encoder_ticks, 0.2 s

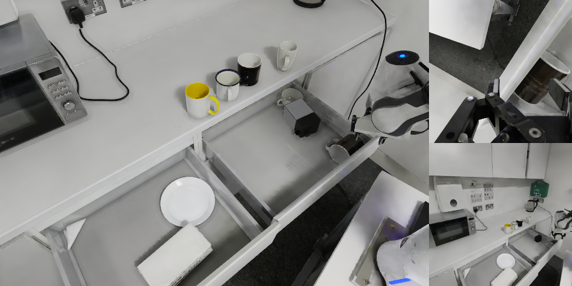R joints -32 -6 -14 -158 -26 150 50, 254 -288 -28, -15 -14 -98, 94 29 -18, 66. Camera 277 491 710, 39 -46 -80, -76 -65 0
1687,1983,1892,251,1758,3750,2615,66

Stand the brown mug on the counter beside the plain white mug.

1746,2061,1963,355,1618,3656,2605,55
